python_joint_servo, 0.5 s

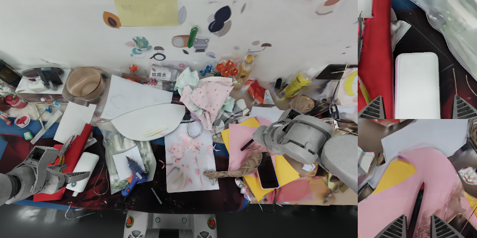R joints 26 -48 -114 -74 160 -21 -62, 657 -349 93, 28 -19 -94, -57 -82 0, 29. L joints -27 74 109 -100 -110 60 21, 519 356 67, 25 -6 -97, -26 -97 0, 85. Camera 459 -28 743, 39 0 -92, 3 -100 1
right.servo_j([0.454, -0.839, -1.987, -1.293, 2.788, -0.366, -1.074])
right.gripper.move(0.029)
left.servo_j([-0.474, 1.285, 1.910, -1.742, -1.924, 1.053, 0.362])
left.gripper.move(0.085)

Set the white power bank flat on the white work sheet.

right.gripper.move(0.031)
left.servo_j([-0.441, 1.279, 1.931, -1.747, -1.901, 0.999, 0.351])
left.gripper.move(0.086)
